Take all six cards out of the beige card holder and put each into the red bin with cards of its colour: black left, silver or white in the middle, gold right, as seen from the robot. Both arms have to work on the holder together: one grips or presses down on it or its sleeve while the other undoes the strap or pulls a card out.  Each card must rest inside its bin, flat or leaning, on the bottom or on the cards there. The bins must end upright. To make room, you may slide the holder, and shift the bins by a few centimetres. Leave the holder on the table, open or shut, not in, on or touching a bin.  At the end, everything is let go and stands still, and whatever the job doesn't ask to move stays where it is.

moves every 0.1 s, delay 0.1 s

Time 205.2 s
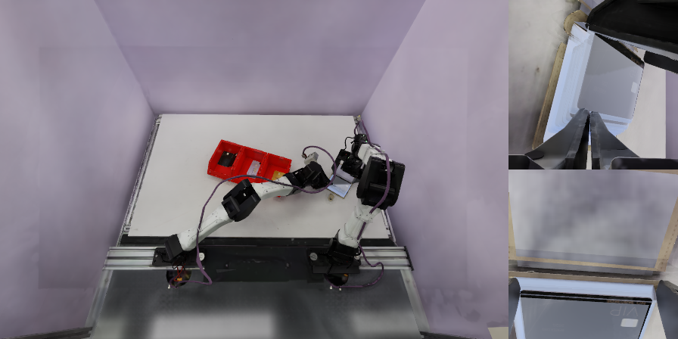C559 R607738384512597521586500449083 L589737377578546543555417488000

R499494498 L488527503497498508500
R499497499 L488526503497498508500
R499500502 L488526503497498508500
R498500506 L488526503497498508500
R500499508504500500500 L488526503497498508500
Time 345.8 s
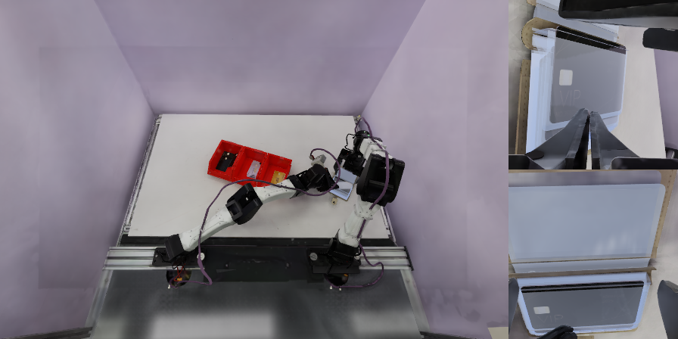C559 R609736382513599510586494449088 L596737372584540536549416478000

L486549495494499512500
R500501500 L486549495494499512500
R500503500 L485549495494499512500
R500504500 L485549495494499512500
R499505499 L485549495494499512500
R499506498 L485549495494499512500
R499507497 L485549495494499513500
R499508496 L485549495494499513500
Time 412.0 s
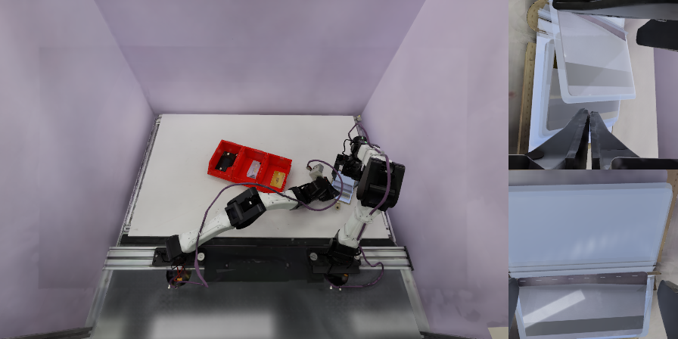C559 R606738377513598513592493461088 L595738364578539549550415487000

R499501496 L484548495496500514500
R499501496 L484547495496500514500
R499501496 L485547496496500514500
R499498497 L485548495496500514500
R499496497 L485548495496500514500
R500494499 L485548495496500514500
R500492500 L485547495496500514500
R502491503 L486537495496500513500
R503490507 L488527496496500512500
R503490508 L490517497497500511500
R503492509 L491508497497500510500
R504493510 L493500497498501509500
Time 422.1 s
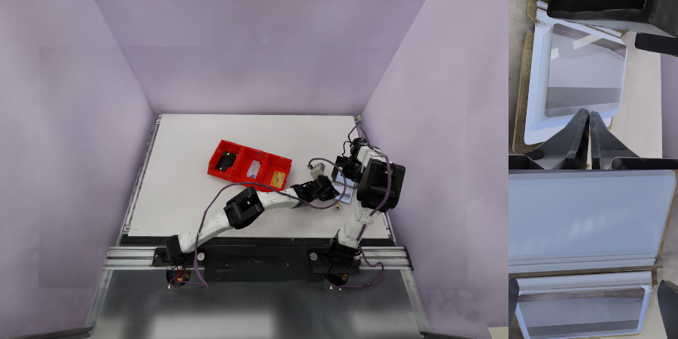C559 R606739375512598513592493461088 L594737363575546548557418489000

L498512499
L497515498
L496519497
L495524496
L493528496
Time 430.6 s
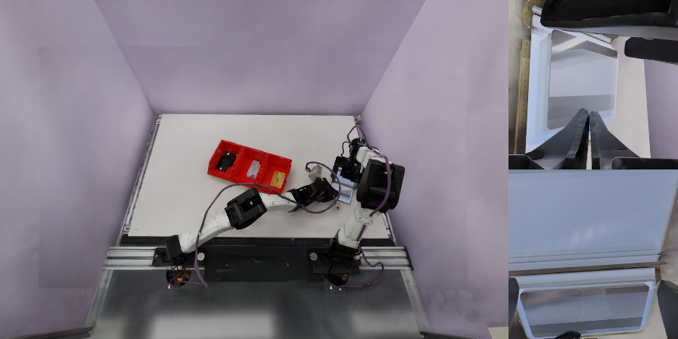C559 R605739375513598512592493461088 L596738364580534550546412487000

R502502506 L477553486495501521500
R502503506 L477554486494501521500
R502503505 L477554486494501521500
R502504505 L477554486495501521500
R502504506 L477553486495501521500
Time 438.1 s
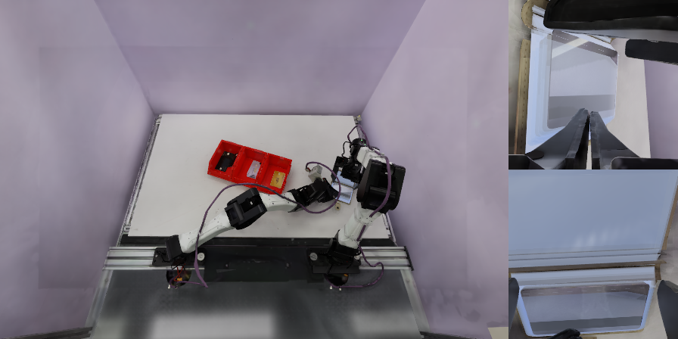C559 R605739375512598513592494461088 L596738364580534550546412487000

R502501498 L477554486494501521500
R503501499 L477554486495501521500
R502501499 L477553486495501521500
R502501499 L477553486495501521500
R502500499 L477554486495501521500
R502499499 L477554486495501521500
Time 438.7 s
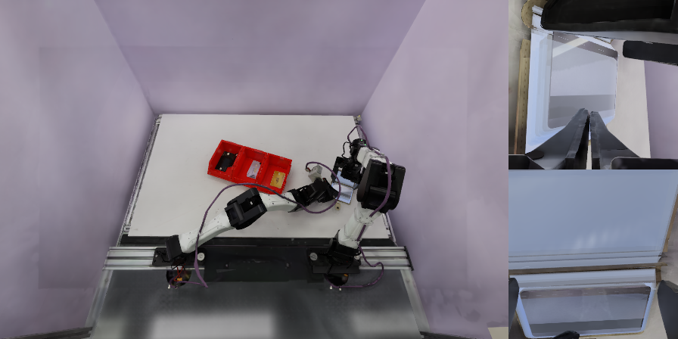C559 R605739374512598513592494462088 L596738364580534550546412487000

R502499499 L477553486495501521500
R502499499 L477553486494501521500
R502499499 L478554486495501521500
L477553486495501521500
L477553486495501521500
L477554486495501521500
L477554486494501521500
R501500499500500500500 L477553486495501521500
R501500499500500501500 L477553486495501521500
L477553486494501521500
R501500499500500502500 L478553486495501521500
R500501500 L477554486495501521500
L477553486495501521500
L477554486494501521500
L477553486495501521500
R499500500 L477553486495501521500
L477554486495501521500
R498500500 L477553486495501521500
L477553486495501521500
L477554486495501521500
L477553486495501521500
L477553486494501521500
L477553486495501521500
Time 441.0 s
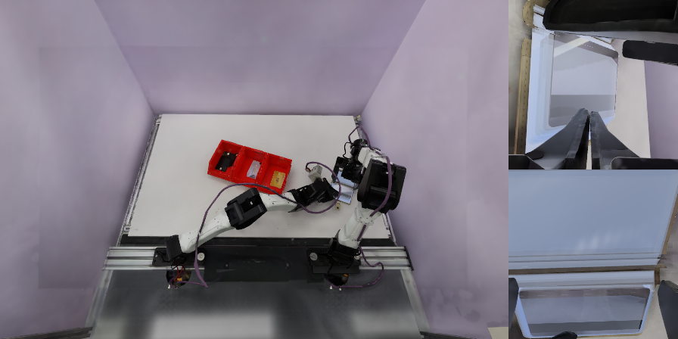C559 R606739374510599513592496462088 L596738364580534550546412487000

L477553486495501521500
L477554486495501521500
L477554486495501521500
L477554486495501521500
L477553486495501521500
R498500501 L477553486495501521500
L477553486495501521500
L477553486495501521500
L477553486495501521500
L477553486495501521500
R499500500501500501500 L477554486495501521500
R500500500 L477554486494501521500
R500501500501500502500 L477553486494501521500
R499501500502500503500 L477553486495501521500
R499501500502500503500 L477553486495501521500
R499500499502500503500 L477553486495501521500
R499500499502501503500 L477553486495501521500
R500500499502501503500 L477553486495501521500
R500500499502501503500 L477554486495501521500
R500499499502501502500 L477554486495501521500
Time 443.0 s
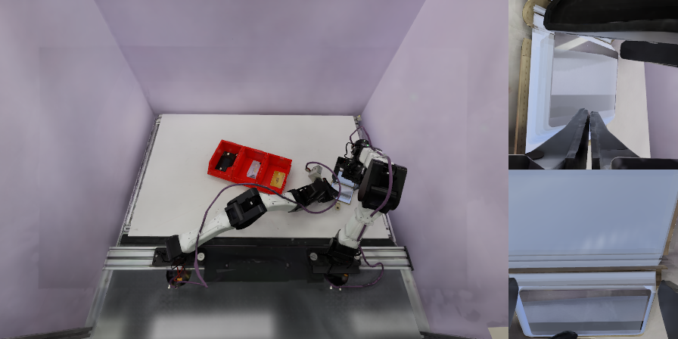C559 R606740374507599514592499461089 L596738364580534550546412487000

R500499499502501502500 L477553486494501521500
R500498498502501502500 L477554486495501521500
R501498498502502502500 L477554486495501521500
R501497498502502501500 L477553486495501521500
R501496498502502501500 L477554486495501521500
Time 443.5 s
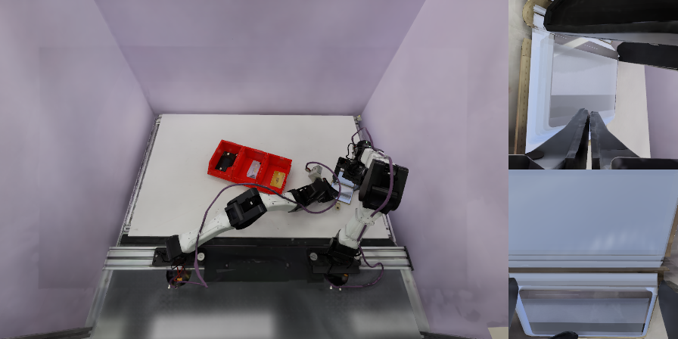C559 R605740374504599515591502460089 L596738364580534550546412487000

R502496498 L477553486495501521500
R502496498 L477553486495501521500
R502496498 L477554486494501521500
R502496498 L477553486495501521500
R502496498 L477553486495501521500
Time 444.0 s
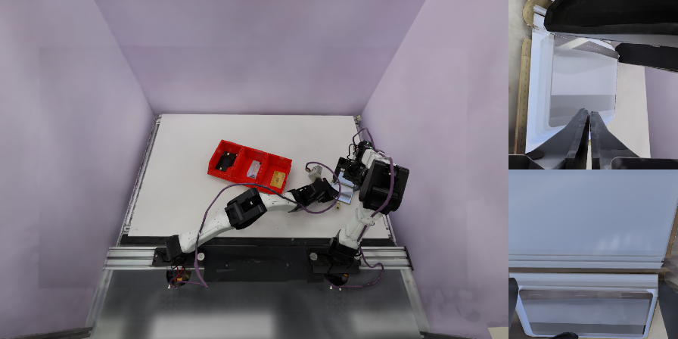C559 R605740374503599516591504459089 L596738364580534550546412487000

R502496498 L477554486495501521500
R502496498 L477554486494501521500
R502497499 L477554486495501521500
R502498499 L477554486495501521500
L477554486495501521500
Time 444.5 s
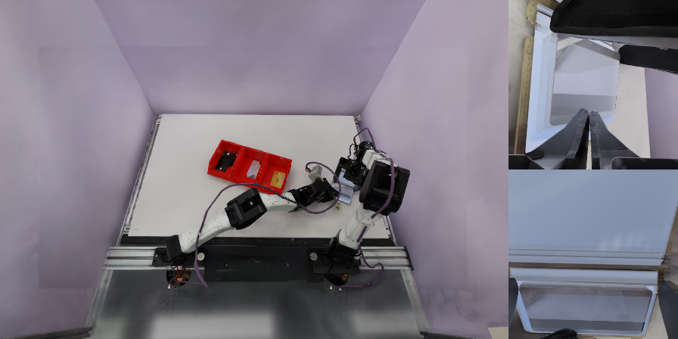C559 R606739373503599516591504458089 L596738364580534550545412487000

L477553487495501521500
L477554487495501521500
L477554487495501521500
R500500504 L477553486495501521500
R499500506503499501500 L477554486495501521500
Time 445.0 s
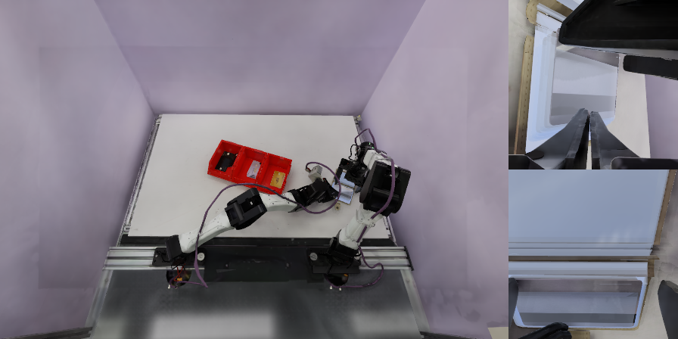C559 R607739371504599514590502457089 L596738364580534550545412487000

R499500506503499501500 L477554487495501521500
R500500506 L477553487495501521500
R500500506503499501500 L477554486495501521500
R501500505503499501500 L477553486495501521500
R501500505503499501500 L477554487495501521500
R501500505503499501500 L477554487494501521500
R500500506503499501500 L477554487495501521500
R500500506503498501500 L477554486495501521500
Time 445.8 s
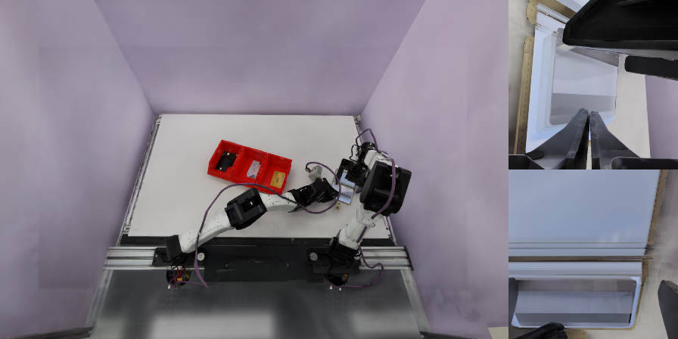C559 R608739371504599514590502456089 L596738364580534550546412487000

R500500506503498501500 L477554486495501521500
R500500506503498501500 L477553486495501521500
R500500505503499501500 L477554486495501521500
R501500505 L477553486495501521500
R501500504 L477554487495501521500
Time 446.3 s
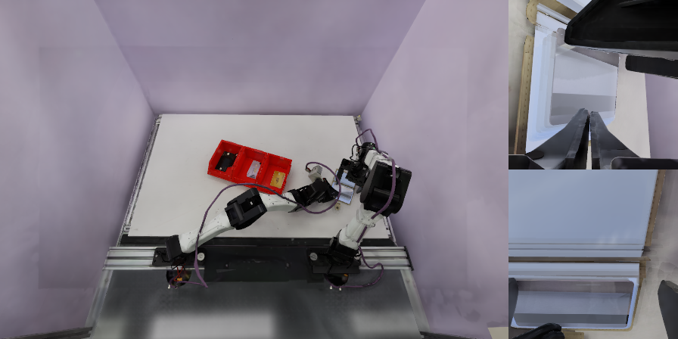C559 R608739371504599514590502457089 L596738364580534550546412487000

R501500503 L477553487495501521500
R501500502 L477554486494501521500
R501500502 L477554486494501521500
R501500502 L477553487495501521500
R501500502 L477553487495501521500
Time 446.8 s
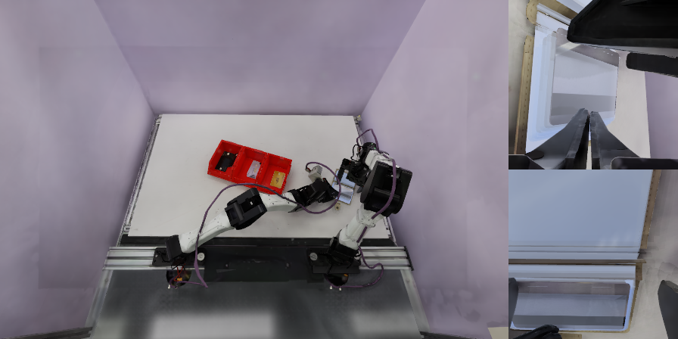C559 R609739371504599515590503457089 L596738364580534550546412487000

R501500502 L477553486495501521500
L477554487495501521500
R501500501 L477554487494501521500
L477553486495501521500
R501500500 L477554486495501521500
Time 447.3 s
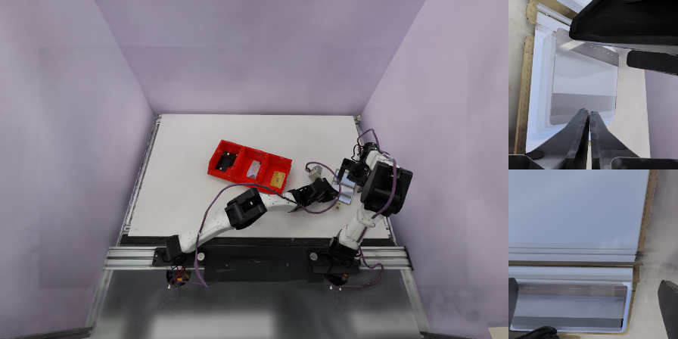C559 R610739372504599516591503458089 L596738364580534550546412487000

L477553487495501521500
L477553487495501521500
L477554487495501521500
L477554487495501521500
L477554487495501521500
R500498499499500498500 L480542489495502520500
R500496499498500497500 L483531492495502518500
R498495501497500496500 L485520494496503517500
R497496502497500495500 L488511496496503516500
R497496502497500496500 L488510496497503515500
R496496503497500496500 L490503497498503513500
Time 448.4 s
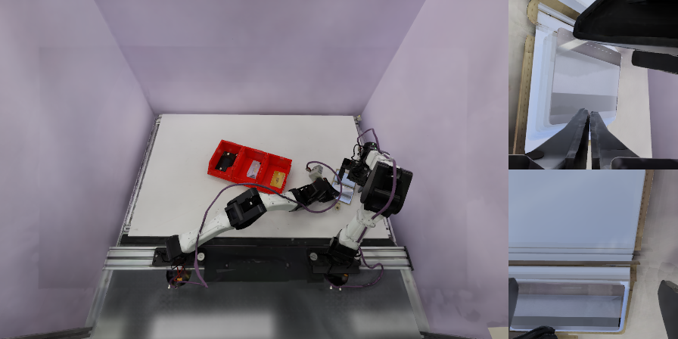C559 R610739372505599516591502458089 L596738364579537550548413488000

R497496504497501496500 L492499496498504512500
R497496504497502496500 L493494497499504510500
R497496505498502496500 L494491498499504509500
R497497504498502497500 L494489499500503507500
R497497504497502497500 L495486501501503505500
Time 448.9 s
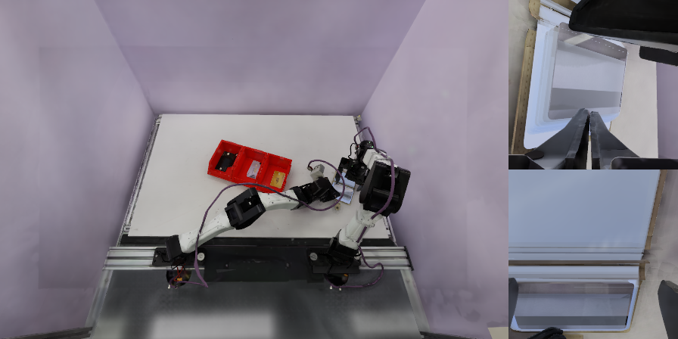C559 R608738373508599515591499460089 L595738363577543547553416489000

R495497505497501496500 L496484502501503503500
R495497506497501496500 L497481503502502502500
R496499504497501497500 L497484504502502502500
R499500502497502498500 L496486505502501502500
R500501500497503498500 L496487505
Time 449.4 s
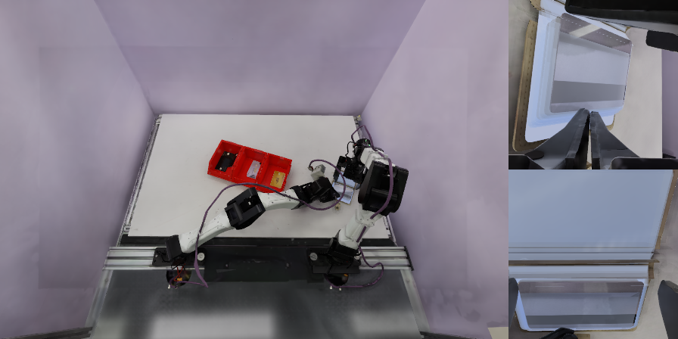C559 R607737374510598515592497461089 L595739362577545545555417489000

R500501500497503498500 L496487505
R500501500497502498500 L496487505
R500501501497502499500 L496487505
R499503500497501499500 L496487505
R499504498 L496487505
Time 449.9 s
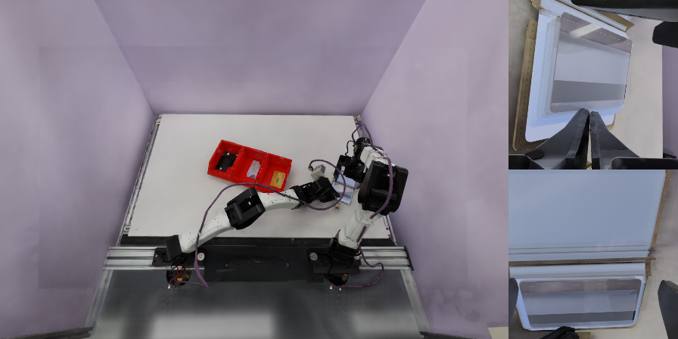C559 R607736375512598515591495459089 L595739362577545545555417489000

R499504497 L496487505
R499502498 L497487505
L498487505
L500487504
L502486503502499497500
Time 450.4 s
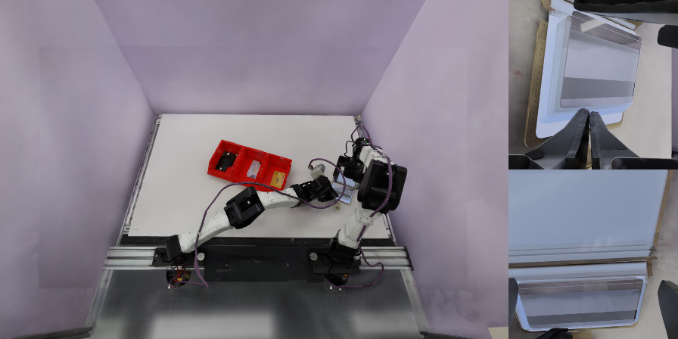C559 R607737374513599512591494458089 L594739362576548544558420488000

L504486502502499496500
L504487500501500496500
L505488499501500496500
L505489499501500496500
L504492499501500496500
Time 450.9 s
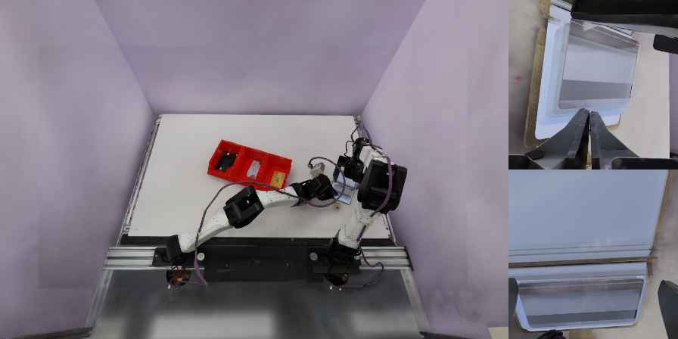C559 R607737374513599512591494458089 L593737363576548545558420487000

L504495499
L503498498
L501501498
L500503498
L499504499
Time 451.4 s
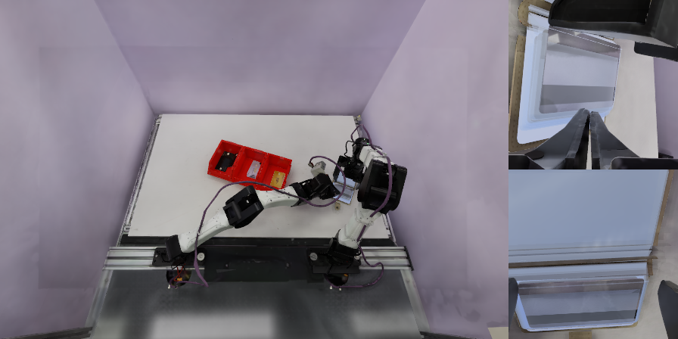C559 R607737374512599512591494458089 L594735364577544545555418486000

L499504498
L499504498
L499503499
L499502500
hold
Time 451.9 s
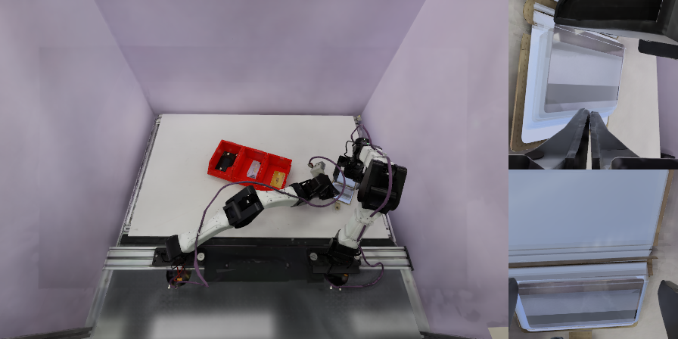C559 R607737374512599512591494458089 L594736364577545545555418487000

hold
L500502500
L501505500
R499500501500500500495 L501506501
R499500501500500500495 L501508501
L501511501
R499500501 L500514500
L499518499
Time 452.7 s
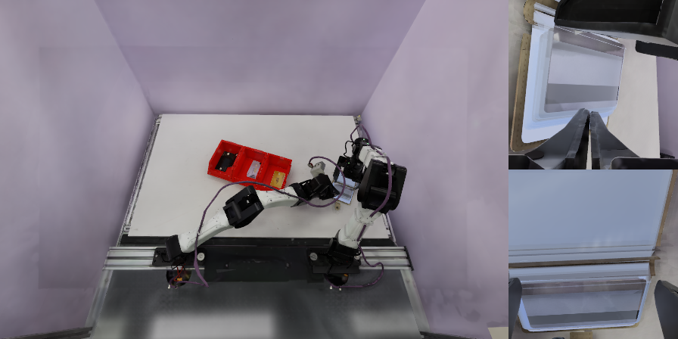C559 R607738374512599512591493459084 L594736364577544545555418487000

L497523498
L496528497
L496528496
L496526497
L495527497499500502500
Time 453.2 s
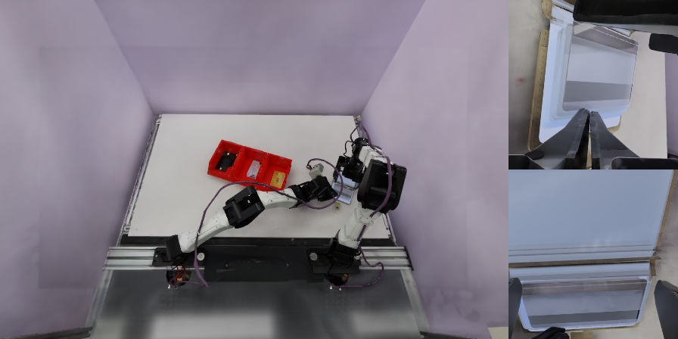C559 R607738374512599512591493459084 L593739363578543546554417487000

L493531497498500505500
L491536497498500508500
L491536497498500508500
L490539496497500509500
L489542496497500510500
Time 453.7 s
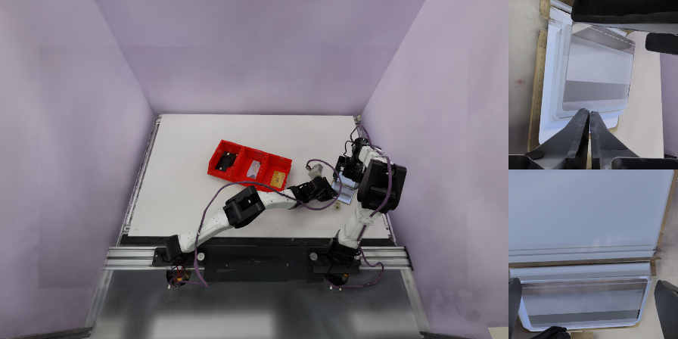C559 R606738374512599512591494459084 L593739363579541546552416486000

L488544496497500511500
L487547495496500511500
L486550495496500512500
L485553495496500513500
L485553495496500513500
L485552495496500513500
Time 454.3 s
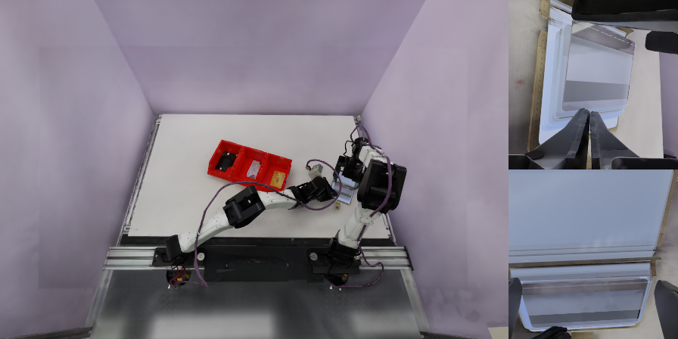C559 R606737374512599512591494458084 L593739363579541546552416486000

L485553495496500513500
L485552495496500513500
L485552494496500513500
L485553494496500513500
L486552495496500513500
L486551495496500513500
L486551495496500513500
R500500500500500500494 L486551495496500513500
R500500500500500500493 L486551495496500513500
R500500500500500500495 L486551495496500513500
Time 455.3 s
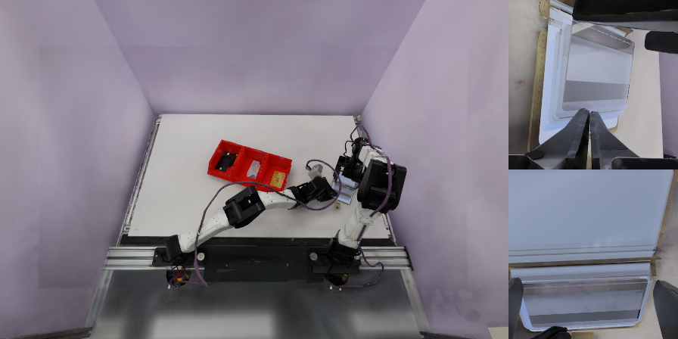C559 R606737374512599512591494458080 L593739363579540546551415486000

L486551495496500513500
L486550495496500513500
L486550495496500513500
L486550495496500513500
L486549495496500513500
R500499500500500499509 L486549495496500513500
R499499500500500499509 L486549495496500512500
R499499500500500499506 L486549495496500512500
L486549495496500512500
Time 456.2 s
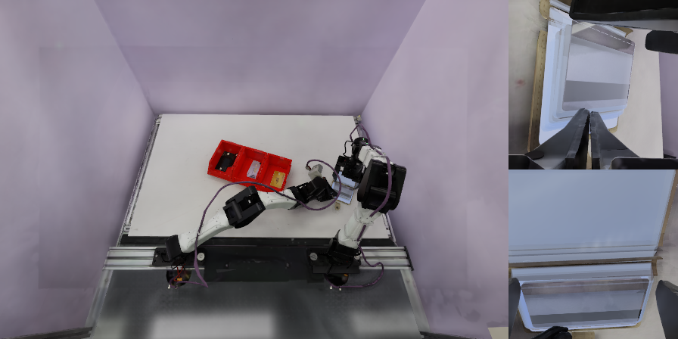C559 R606737374513599512591493459086 L593739363579540546551415486000

L486550495496500513500
L486550495496500513500
L486550495496500513500
L486549495496500513500
L486549495496500513500
L486549495496500512500
R500500500 L486549495496500512500
R500501500 L486549495496500512500
R500502500 L486550495496500513500
R500502500 L486550495496500513500
R501503500 L486550495496500513500
R501504500 L486549495496500513500
R500505500 L486549495496500513500
R500505500 L486549495496500512500
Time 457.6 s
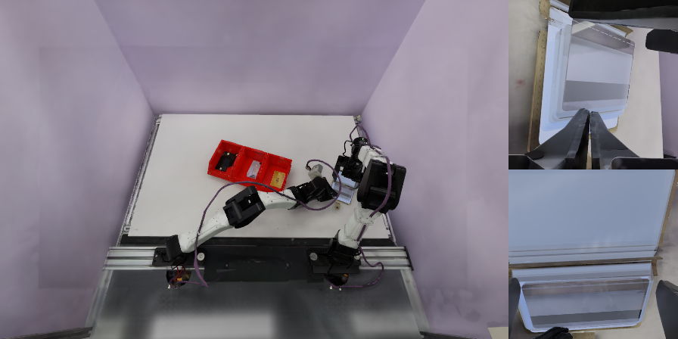C559 R606737375513598512591493458086 L593739363579540546551415486000

R500506499 L486549495496500512500
R500507499 L486549495496500512500
R500507498 L486550495496500513500
R500507498 L486550495496500513500
R500507497 L486550495496500513500
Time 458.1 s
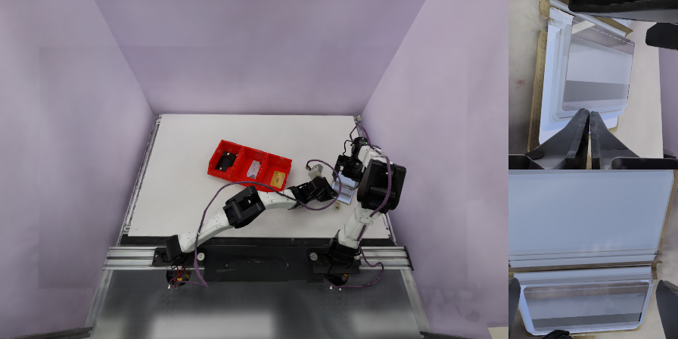C559 R606737375514598513591493458086 L593739363579540546551415486000

R500507497 L486549495496500513500
R499507497 L486549495496500513500
R499507496 L486549495496500512500
R499506496 L486549495496500512500
R499504496 L486549495496500512500
R500502498 L486550495496500513500
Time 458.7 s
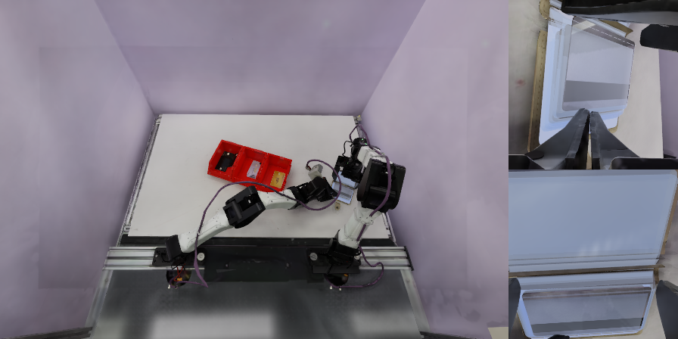C559 R606739375514598513591493458086 L593739363579540546551415486000

R500501498 L486550495496500513500
R500501498 L486550495496500513500
R500500498 L486549495496500513500
R500500498 L486549495496500513500
R500500498 L486549495496500512500
R500500498 L486549495496500512500
R500500498 L486549495496500512500
L486550495496500513500
L486550495496500513500
L486550495496500513500
L486549495496500513500
L486549495496500513500
L486549495496500512500
L486549495496500512500
L486549495496500512500
L486550495496500513500
L486550495496500513500
R500500498 L486550495496500513500
R500500498 L486549495496500513500
R500501498 L486549495496500513500
R501500498 L486549495496500512500
R501500498 L486549495496500512500
R501500498 L486549495496500512500
R500500498 L486550495496500513500
R500500497 L486550495496500513500
R500500497 L486550495496500513500
R500500497 L486550495496500513500
R500500497 L486549495496500513500
R500500498 L486549495496500512500
